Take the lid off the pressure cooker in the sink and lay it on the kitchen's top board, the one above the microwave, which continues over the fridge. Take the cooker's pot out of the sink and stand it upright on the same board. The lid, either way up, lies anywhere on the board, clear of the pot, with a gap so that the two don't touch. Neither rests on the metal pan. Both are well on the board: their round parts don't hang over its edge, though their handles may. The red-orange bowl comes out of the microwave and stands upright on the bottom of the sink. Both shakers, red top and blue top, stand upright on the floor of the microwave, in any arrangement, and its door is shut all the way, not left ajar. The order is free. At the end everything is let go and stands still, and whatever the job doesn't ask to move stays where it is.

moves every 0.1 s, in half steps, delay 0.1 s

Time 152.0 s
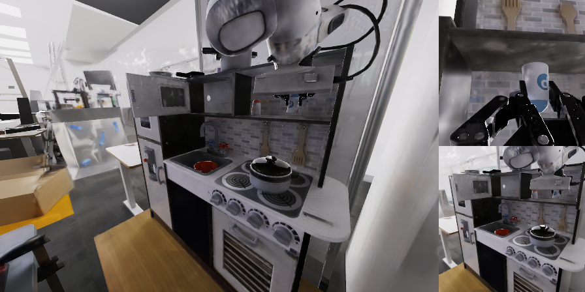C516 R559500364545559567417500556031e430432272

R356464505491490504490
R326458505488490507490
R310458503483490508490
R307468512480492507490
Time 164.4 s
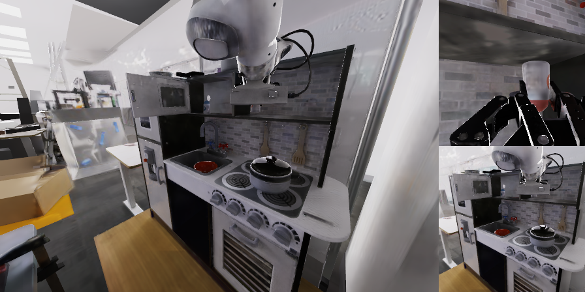C516 R536500387524550583404500528031e428431275

R505500504
R505500504
R504500502
hold
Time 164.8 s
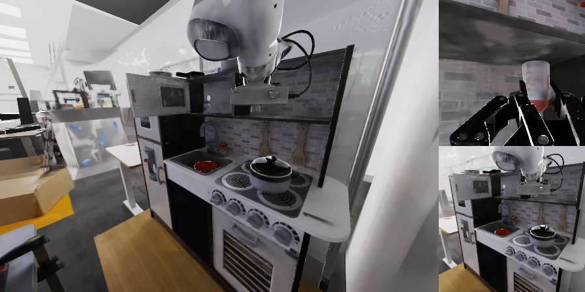C516 R537500387524550583404500528031e429431275

hold
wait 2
R490492480490508503490
R480484460480518507490
R457470430464532515490
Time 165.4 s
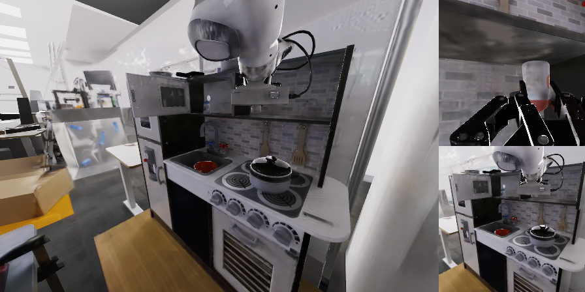C516 R537500387524550583404500528031e428431275

R430458403453544520490
R383444410453550520490
R344436425460554517490
R316442461474550509490
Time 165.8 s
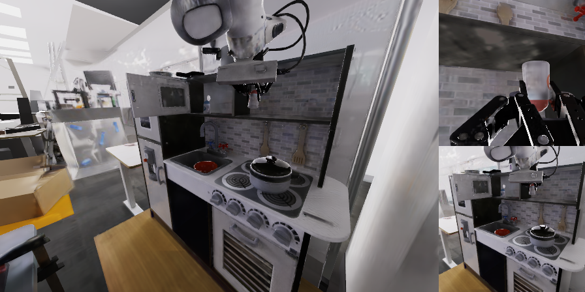C516 R530495381531567568409498543031e416423277

R302454486484546502490
R303468507495540496490
R312478519500536493490
R352500543509524488490
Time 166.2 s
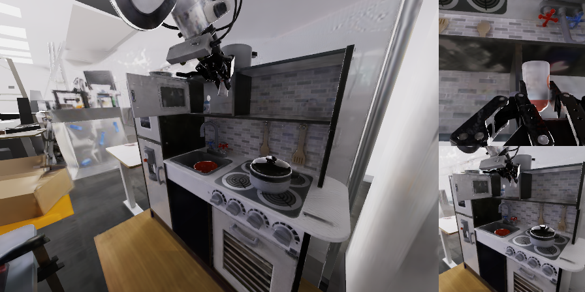C516 R504487386541572556419501558031e395415276

R400514553512516486490
R441524544514510489490
R501536544518502491490
R529540538518498494490
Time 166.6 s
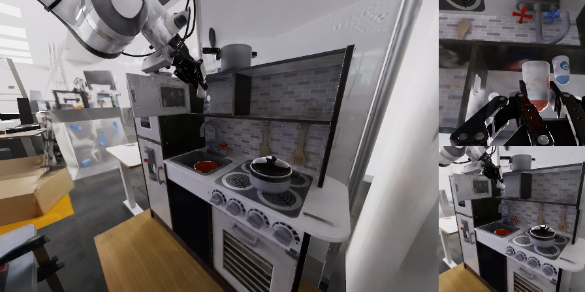C516 R487487395548568555422505562031e388413275

R552550553522492493490
R553550560519490496490
R559556578521484494490e600554577
R563562595522480493490
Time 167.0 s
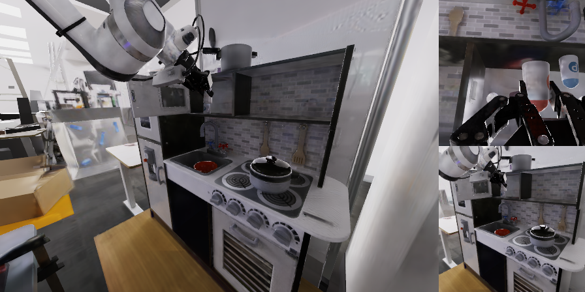C516 R493493400550560563420504560031e400417279

R556556588519484496490
R549548576513490498490
R534534562509494498490
R525518554506496498490e540536533
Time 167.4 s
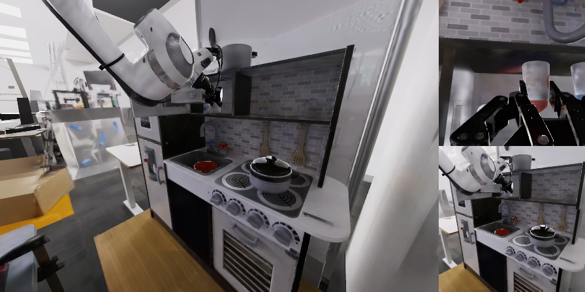C516 R500502409547555570416501555031e412425289

R513504538506498498490e523522518
R506504521
R498502511
R498502501
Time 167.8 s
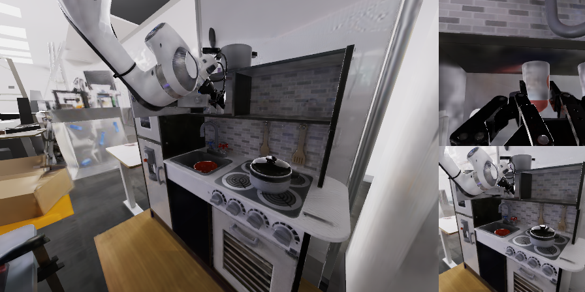C516 R503504416546552571416501554031e416429294

R500502497500498500519
R500502497500498500519
R499502498500498500519
R497502500500498500512
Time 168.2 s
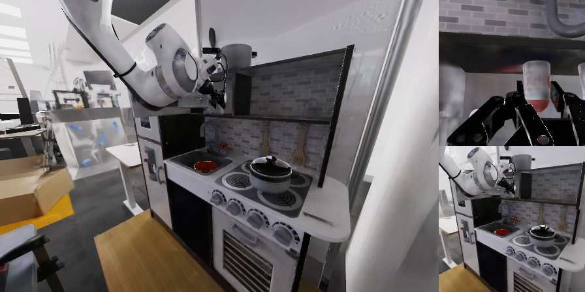C516 R504504416546552572416501554042e416429293

R496500501
R496500501
hold
hold
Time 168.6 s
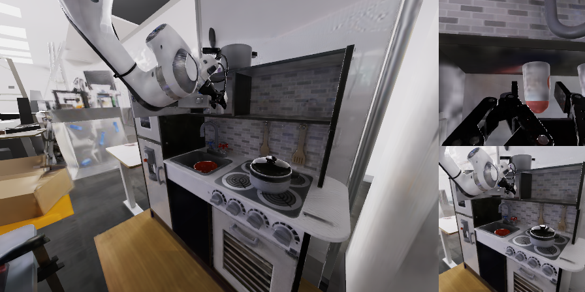C516 R503504416546552572415500553050e417429293

hold
hold
hold
hold
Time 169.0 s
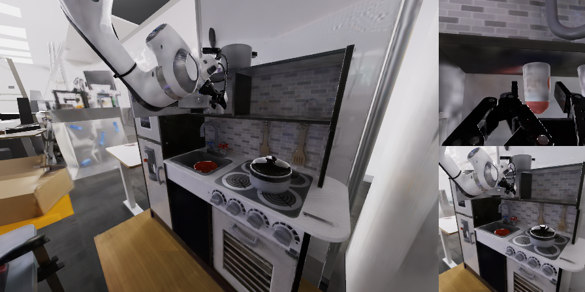C516 R503504416545552572415501553050e417429293

hold
R484482479
R470466457
R445442429502506503500
R421424404502510503500
R393404387502514503500
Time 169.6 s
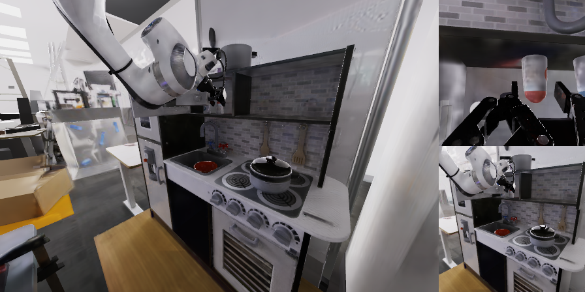C516 R501500413545550574415501552050e414426289

R373394377505520504500
R356390378502522506494
R341392381498520507494
R327406395488516511483
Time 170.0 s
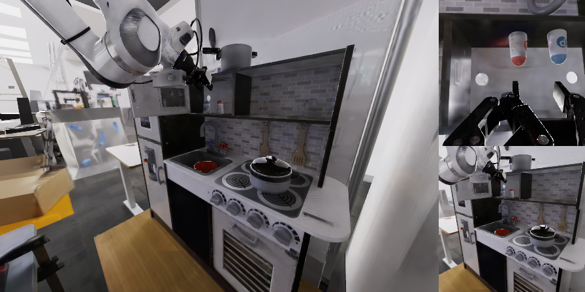C516 R487483403550547573419497558046e395416279

R323416407481514514487
R326428431470510517471
R328436451466508521480
R329452475464508525469
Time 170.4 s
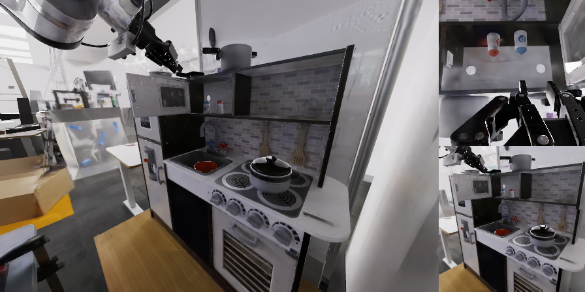C516 R461469396550556566421497561025e370412263

R328464497463508528479
R356484511471506524489
R386498518477506522500
R434506512485504516500
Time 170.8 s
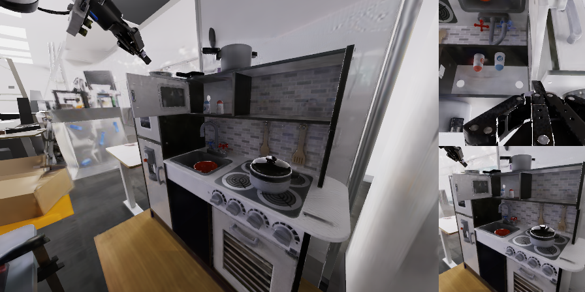C516 R436464395545571554422502563000e357414255

R469508506492504513500
R490506503497504510500
R496504501499504508500
R496502501499504508500
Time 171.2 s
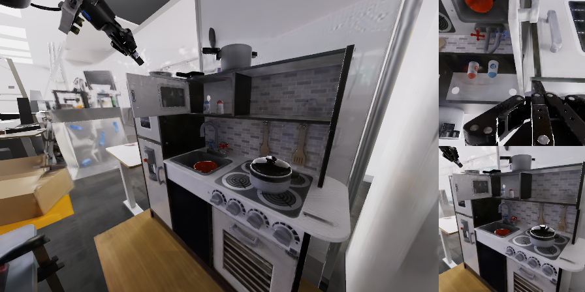C516 R431465396544575550423503563000e356414255

R494500499499504508500
R494498499500502507500
R496498501
hold
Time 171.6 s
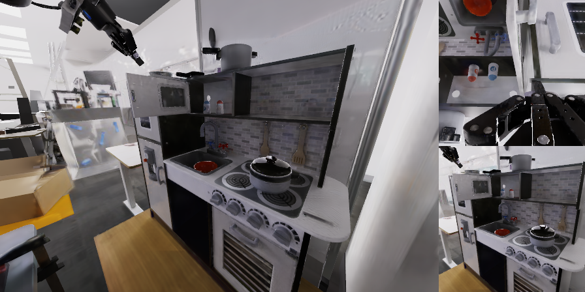C516 R431465396542576549424501565000e357414256

hold
hold
hold
hold
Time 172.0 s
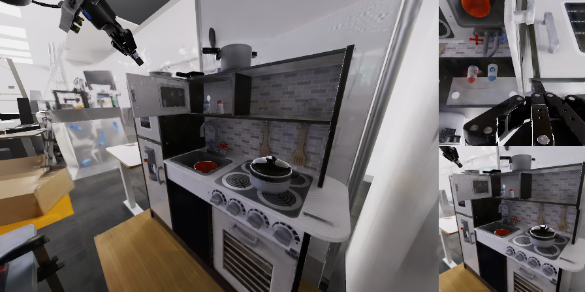C516 R431465397542576549424500565000e357414256

hold
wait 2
R495526504
R492552509
R493578508
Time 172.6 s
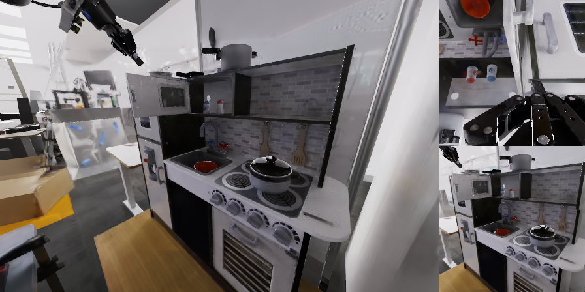C516 R430465397541577549424499565000e357414256

R498594507
R524580489
R551558472504502495500
R585530454502504493500
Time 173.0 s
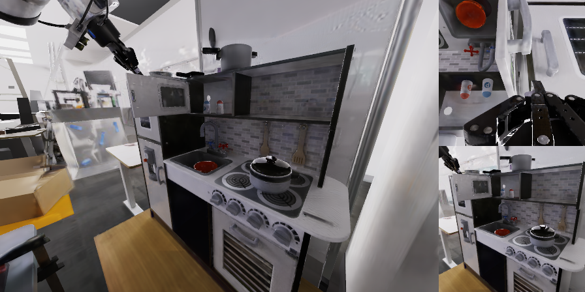C516 R430478397539578549423499564000e360413258

R607510440502502493500
R624504439501498492500
R628504444502498493500
R627512463504496495500
